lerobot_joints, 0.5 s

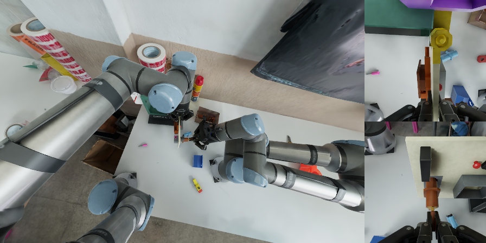R joints -24 -29 -155 -51 99 -14, 187 -109 185, 9 59 -81, 99 -13 1, 7. L joints -122 -89 -101 -93 85 -22, 274 -49 237, -24 4 -97, -15 -99 0, 8. Camera 69 6 762, 37 -13 -92, -15 -99 7
{"right_j1.pos": -23.9, "right_j2.pos": -29.2, "right_j3.pos": -155.0, "right_j4.pos": -50.5, "right_j5.pos": 99.1, "right_j6.pos": -13.9, "right_grip.pos": 8, "left_j1.pos": -121.8, "left_j2.pos": -89.5, "left_j3.pos": -100.8, "left_j4.pos": -93.1, "left_j5.pos": 84.6, "left_j6.pos": -22.4, "left_grip.pos": 9}

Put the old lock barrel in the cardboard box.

{"right_j1.pos": -29.5, "right_j2.pos": -24.2, "right_j3.pos": -154.8, "right_j4.pos": -56.6, "right_j5.pos": 102.1, "right_j6.pos": -18.5, "right_grip.pos": 0, "left_j1.pos": -121.8, "left_j2.pos": -89.5, "left_j3.pos": -100.8, "left_j4.pos": -93.1, "left_j5.pos": 84.6, "left_j6.pos": -22.4, "left_grip.pos": 0}
